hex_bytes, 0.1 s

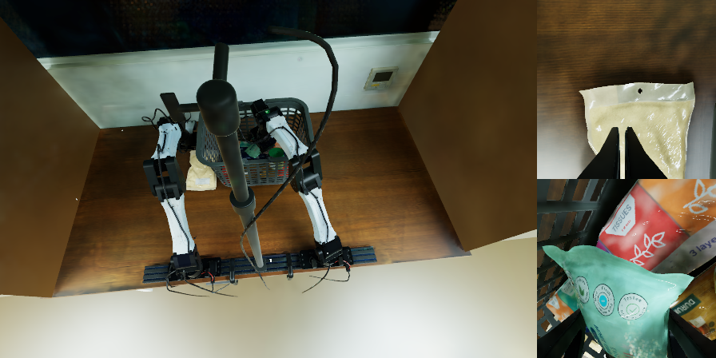R -52 889 646, -23 95 19, 59 29 -75, 60. L -355 923 665, 6 96 28, 100 -8 3, 5. Camera 1014, -1 88 47, 100 1 0

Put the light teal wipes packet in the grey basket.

7FE8078097F47F37F699B800800800800800800F6E
